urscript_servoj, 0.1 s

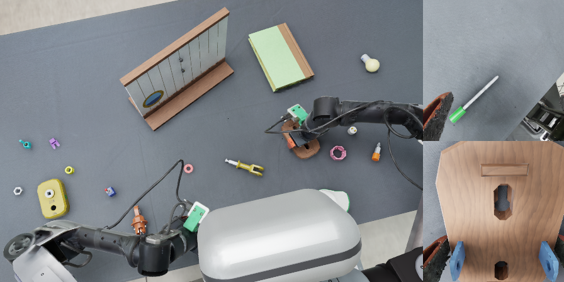R joints 15 131 -66 -25 -79 54, 364 -279 16, -2 0 -100, 25 -97 -1, 82. L joints -4 138 -19 53 88 -68, 180 94 111, 14 -43 -89, -72 -66 21, 89. Camera 164 69 1029, 26 -7 -96, -25 -97 0
servoj([0.2613, 2.2826, -1.1435, -0.4304, -1.3770, 0.9340]) # right
rq_move(21) # right
servoj([-0.0722, 2.4155, -0.3235, 0.9279, 1.5396, -1.1860]) # left
rq_move(1) # left

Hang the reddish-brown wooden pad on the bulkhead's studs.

servoj([0.2618, 2.2834, -1.1463, -0.4302, -1.3760, 0.9323]) # right
rq_move(79) # right
